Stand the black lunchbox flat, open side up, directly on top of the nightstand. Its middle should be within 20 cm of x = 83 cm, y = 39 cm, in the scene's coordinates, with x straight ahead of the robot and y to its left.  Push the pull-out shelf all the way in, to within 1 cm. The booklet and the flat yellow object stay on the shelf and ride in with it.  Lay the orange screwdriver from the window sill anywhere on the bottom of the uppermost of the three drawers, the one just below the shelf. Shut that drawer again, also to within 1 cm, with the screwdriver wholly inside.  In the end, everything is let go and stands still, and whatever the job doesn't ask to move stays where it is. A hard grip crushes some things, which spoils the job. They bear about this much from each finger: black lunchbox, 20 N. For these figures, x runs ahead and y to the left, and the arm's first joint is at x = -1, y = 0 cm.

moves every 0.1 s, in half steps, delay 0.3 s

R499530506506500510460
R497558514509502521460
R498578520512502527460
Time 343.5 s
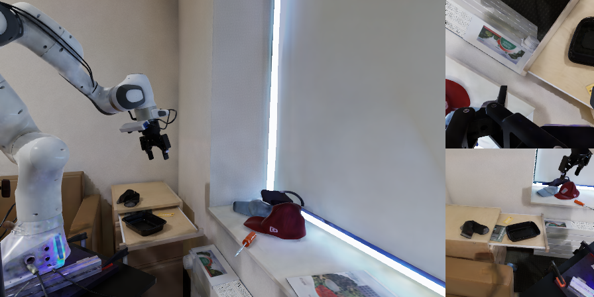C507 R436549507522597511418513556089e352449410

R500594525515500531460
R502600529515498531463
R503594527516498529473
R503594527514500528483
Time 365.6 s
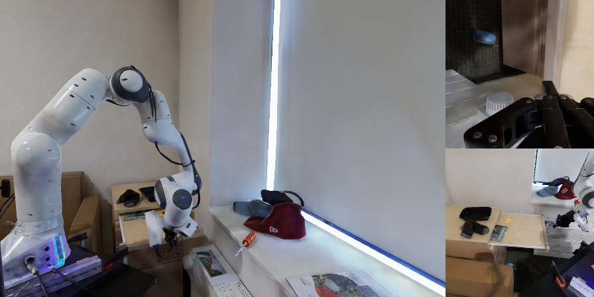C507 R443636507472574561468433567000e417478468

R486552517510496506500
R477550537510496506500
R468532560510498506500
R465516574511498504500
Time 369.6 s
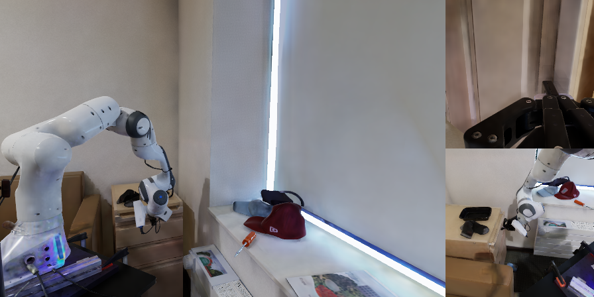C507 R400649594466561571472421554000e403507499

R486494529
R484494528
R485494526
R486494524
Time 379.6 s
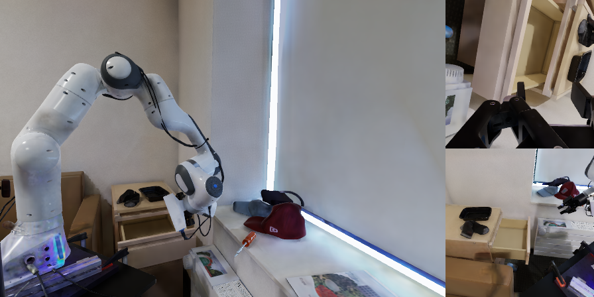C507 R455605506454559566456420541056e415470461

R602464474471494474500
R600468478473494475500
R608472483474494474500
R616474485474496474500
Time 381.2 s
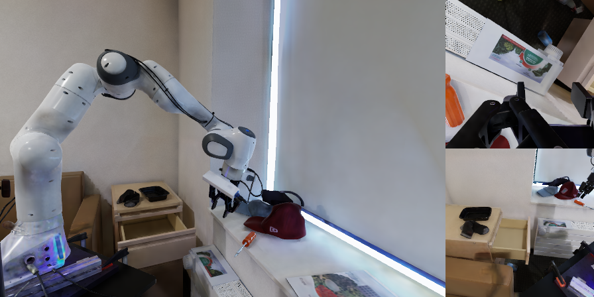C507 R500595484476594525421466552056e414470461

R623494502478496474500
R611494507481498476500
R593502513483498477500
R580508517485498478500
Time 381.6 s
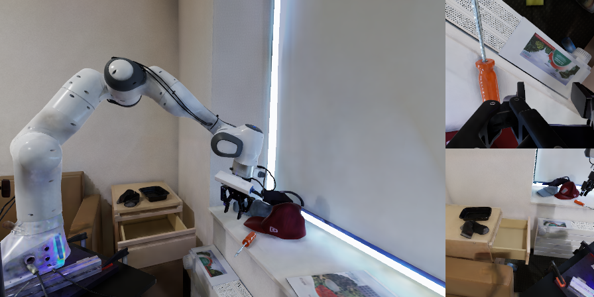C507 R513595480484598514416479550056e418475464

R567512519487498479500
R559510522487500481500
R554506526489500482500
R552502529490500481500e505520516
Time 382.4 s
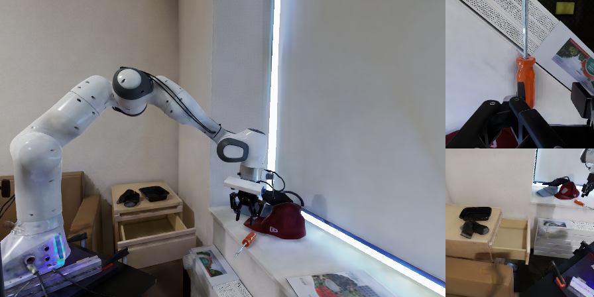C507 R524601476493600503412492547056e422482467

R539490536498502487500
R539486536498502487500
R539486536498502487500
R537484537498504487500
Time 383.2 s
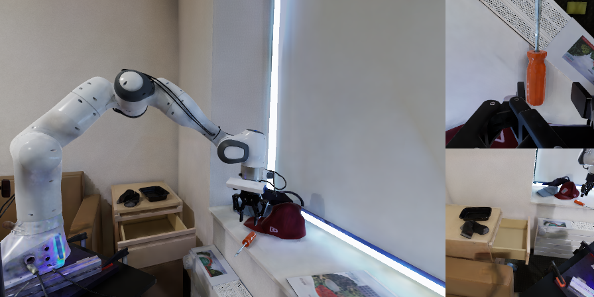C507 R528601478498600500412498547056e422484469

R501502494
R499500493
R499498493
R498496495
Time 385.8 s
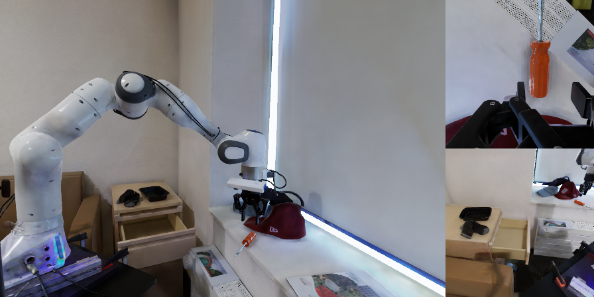C507 R529603480499600499412500547056e423485470

R516576504
R519552506
R523536508505500496500
R522522510505500496500
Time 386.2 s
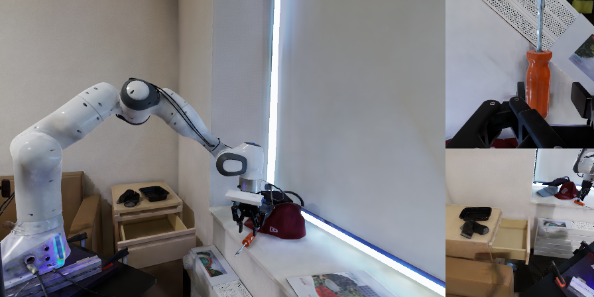C507 R527615479498600498412500547056e425490471

R522518510505500496500
R520516509505500496500
R518516508
R518518508505502496460
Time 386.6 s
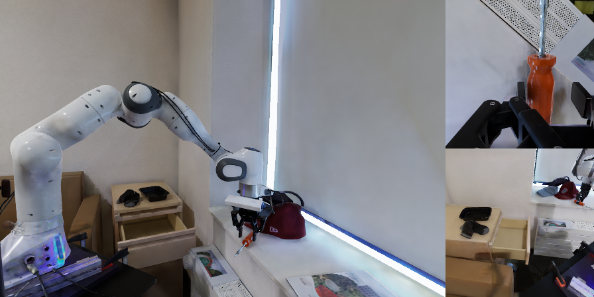C507 R528619479498600498411500546056e426493472

R518518508505502496460
R515516506504500497460
R512514502501500498460
R508508502501500498467
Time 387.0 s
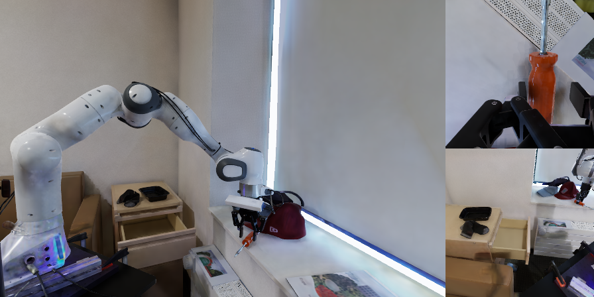C507 R528619480499600499411500546048e426493471

R503504502500500500472
R500504500500500500472
R497504501500500500472
R496504500
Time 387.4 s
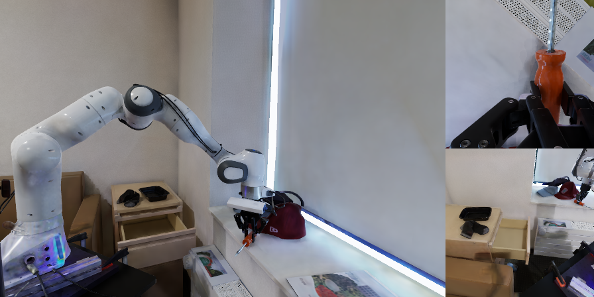C507 R530620480500600500412500547028e427495471

R496504500
R496504500
R496504500
R496490500
R496474500
R496448500
R496420500
R496388500
R490364497
R481386494
R474416493496500507490e473444483
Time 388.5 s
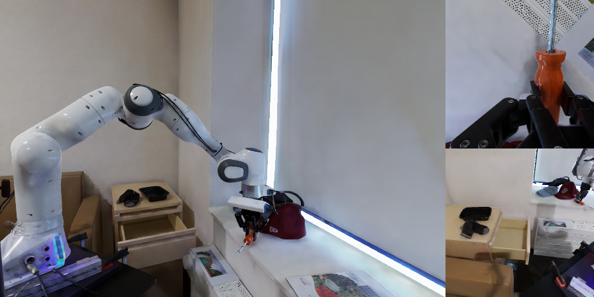C507 R532618481502600501412501547028e427494471

R470450488496502507490e480458487
R467472486493502508490
R468478487495504509490
R469476490496504507490
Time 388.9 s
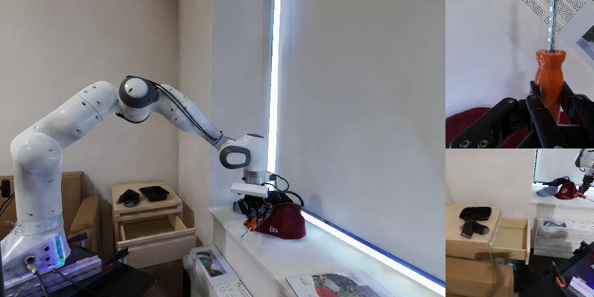C507 R534605482503600502411502545028e425488469

R476474493497504505490
R481476496
R488484500
R492494502
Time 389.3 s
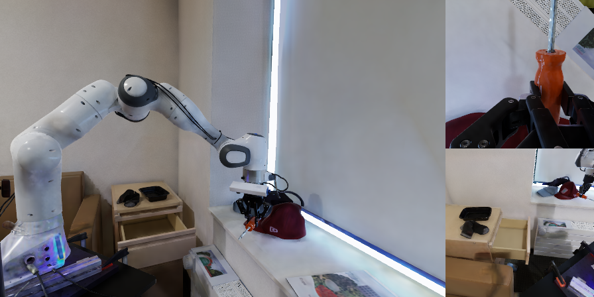C507 R532604480501600500411501545028e424487469

R497502501
R502508501
R504508500
R507506499
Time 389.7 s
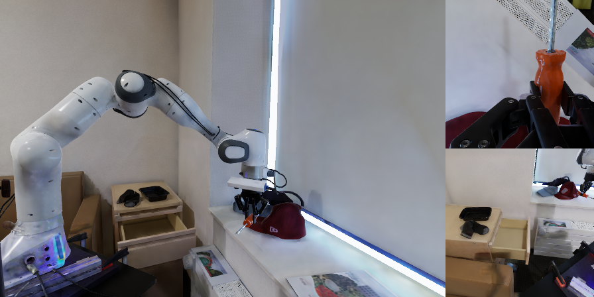C507 R530601480500600500411500546028e423484468

R510504499
R510504499
R510504499
R510504499
R510504499
R510502499
R510502499
R510500499
R507500499
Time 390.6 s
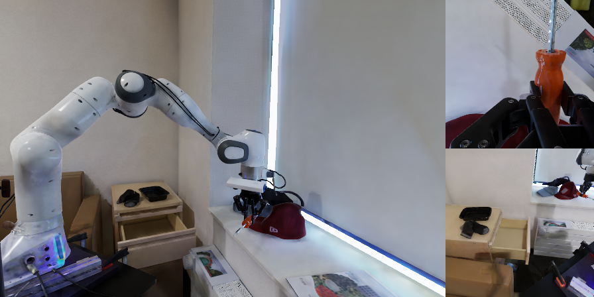C507 R529602480499600500411499546028e423484468

R505500498
hold
hold
hold
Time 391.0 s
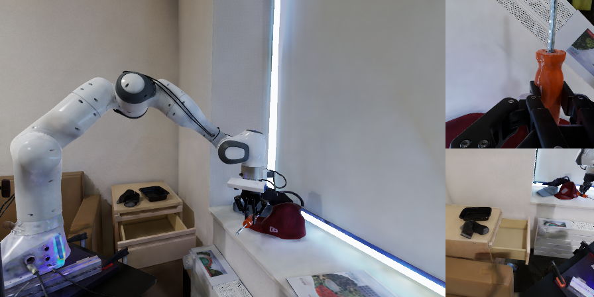C507 R530602480500600499411500546028e423485469

hold
R469500506502504501490
R440498512502508501490
R415498517502510501490
R390492521502512501490
R377486523502512501490
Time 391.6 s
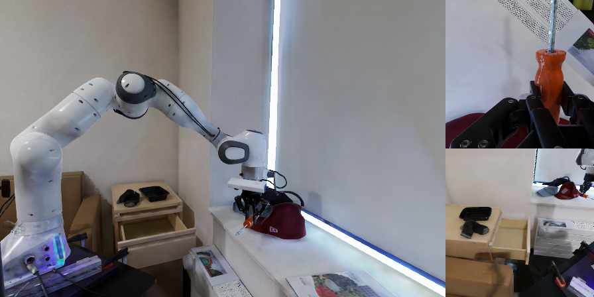C507 R530602480500600499412501547028e422484469

R372482520504512500490
R368480518504512500490
R366482514505512503490
R370482512505512503490
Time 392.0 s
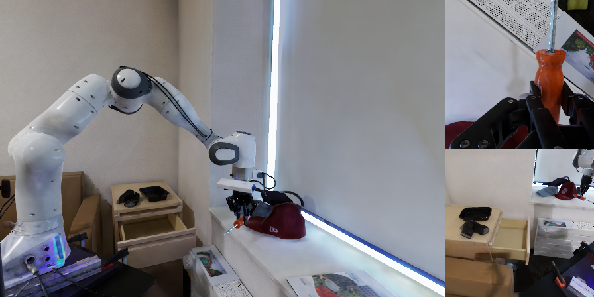C507 R520604484501600498414502551028e417480471

R370482512503512502490
R370484512503512502490
R372484511503512502490e431430459
R373486518503510502490e435436457
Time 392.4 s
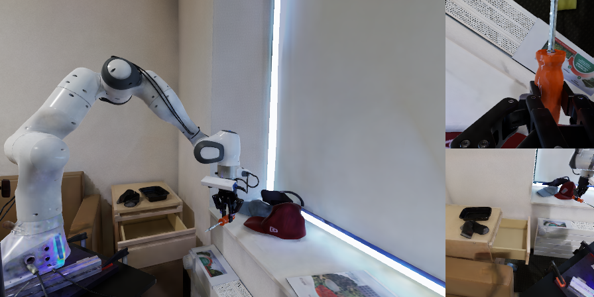C507 R506603487501600498417502556028e408472472

R375488522503510502490
R385490525504510500490
R388494536504510500490
R390498541503512502490
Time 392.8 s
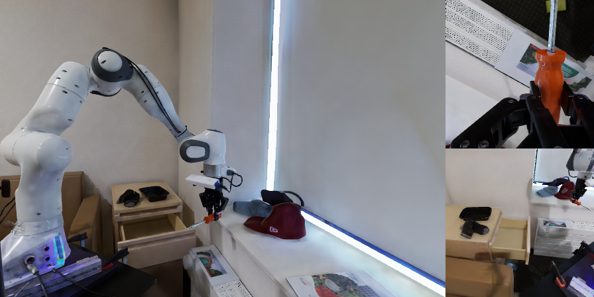C507 R492603490501600498421502561028e400466470

R400500540503510502490
R407504547502510501490
R412508554502510501490
R420510553502510501490
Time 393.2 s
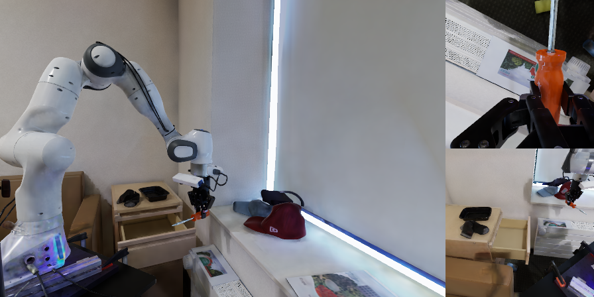C507 R479604496501600499425501566028e394462469

R420514561502510501490
R424516565503510502490
R429520566503510502490
R431524569502512501490
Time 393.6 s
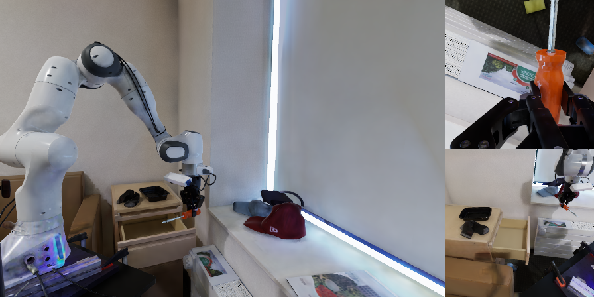C507 R469606505501600498428502570028e390461471

R434530568502512501490
R438532570502512501490e486516529
R440532574502512501490
R444532576500514500490
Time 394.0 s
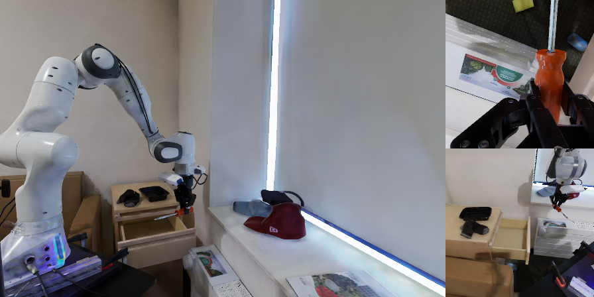C507 R460608515501600499432501573028e386462474

R447530574500514500490
R445532577500514500490
R443534578502512501490
R445534577502512501490
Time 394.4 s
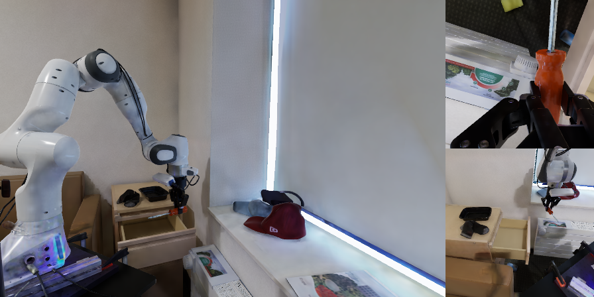C507 R451612526501600499436501577028e384464478

R445534577501512503490
R445532577499512502490
R446532575499512502490
R442532575499512502490
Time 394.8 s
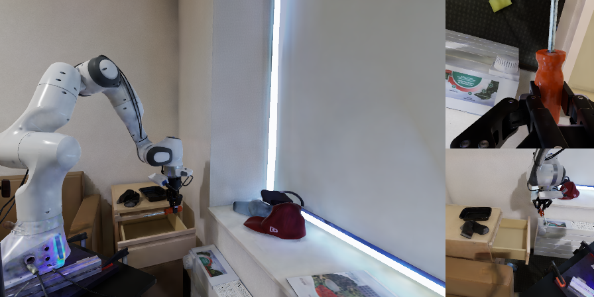C507 R444616538501600500440501580028e381468484

R439534576500514504490
R440534574500514504490
R440534574500514504490
R438534573497512505490
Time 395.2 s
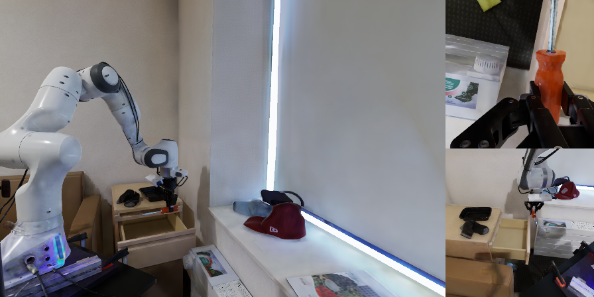C507 R437619549502600500445501583028e377473489

R438532573497512505490
R438538573496512507490e488546534
R439544571496512507490e489550535
R446544559496510507490
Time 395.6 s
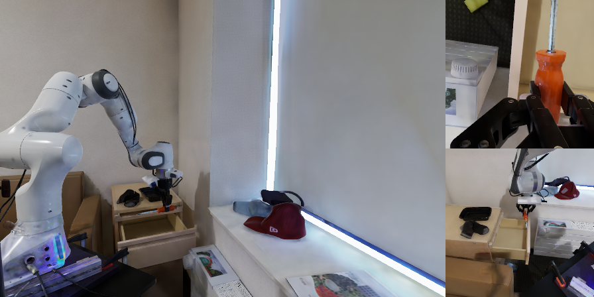C507 R429623561503600501450501586028e374478494

R458560545494508506490
R466574536495506504490
R472574526495504504490
R479586518495502504490
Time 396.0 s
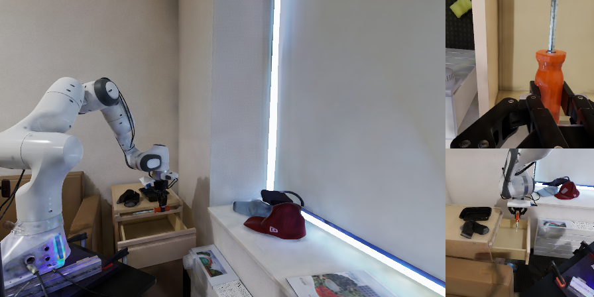C507 R422629572502600502455499589028e372485499

R483592514497502505490
R489594512
R491598511
R494602510
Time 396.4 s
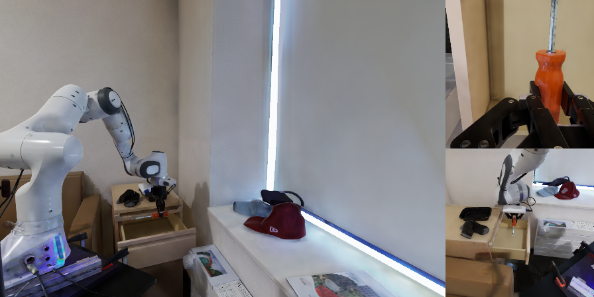C507 R419639575502600500456501590028e371494504

R494594510
R494596510
R494596510
R494588510
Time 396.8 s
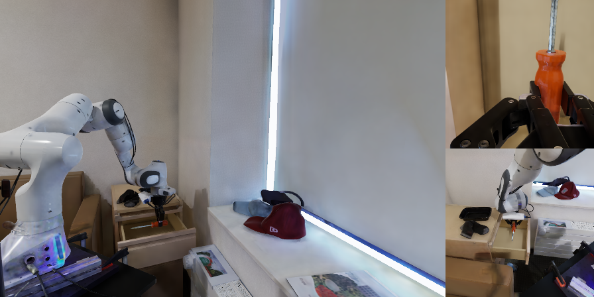C507 R418653576502600498456502590028e373504508

R495586509
R495586509
R495574509
R493564508
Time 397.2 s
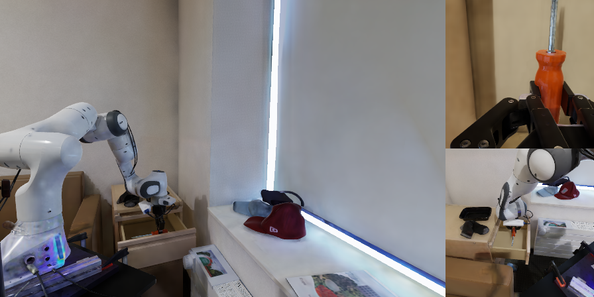C507 R418666576502600498456502590028e375515510

R493548508
R492536509
R492522509503502504490
R492514507503504504490
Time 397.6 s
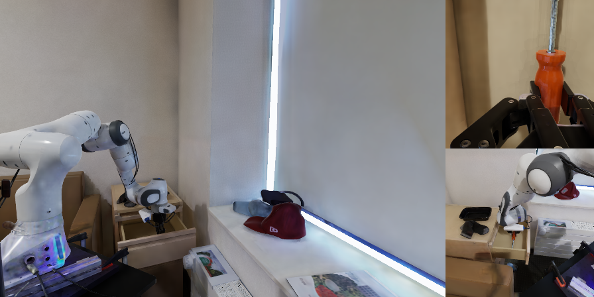C507 R418676576502600498456502590028e376524511

R491508504503504504518e515504497
R492506502502502505518e515500497
R493500501502502505518
R495496497500500504512
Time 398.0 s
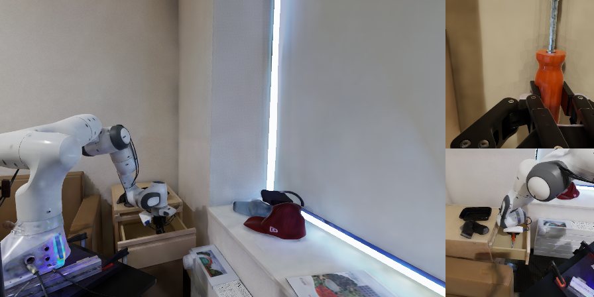C507 R418680577502600499456502590028e377528511

R494468494
R492440493
R491404492
R490376485
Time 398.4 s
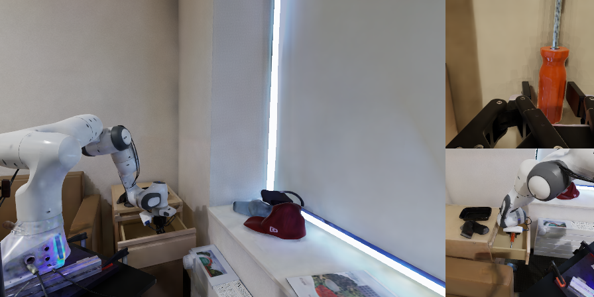C507 R418680578501600500457500590046e378528511

R491354472
R489344459494498503500
R488344440491496504500
R486344428490496506500
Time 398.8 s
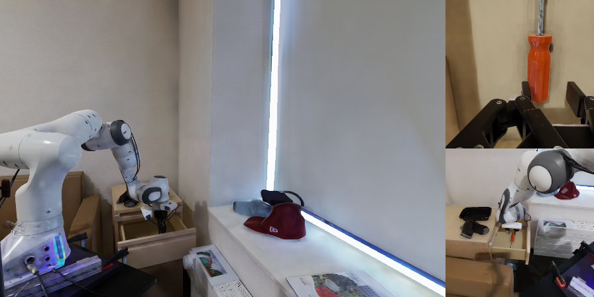C507 R420670582502600503458498591046e377521510

R483386428488494505500
R479428435490494506500
R477464443490494506500
R477486451491494504500
